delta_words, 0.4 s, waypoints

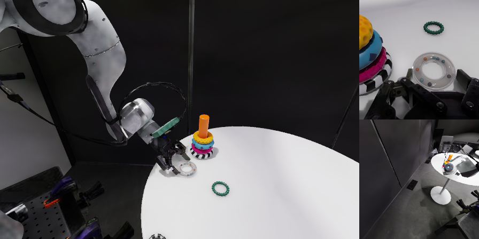R 12 513 539, 70 56 -44, -54 1 -84, 85. Camera 528, -1 48 88, 100 1 0

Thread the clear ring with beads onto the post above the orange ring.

R right 4 down 4 away 3 tipaway 0 close 24
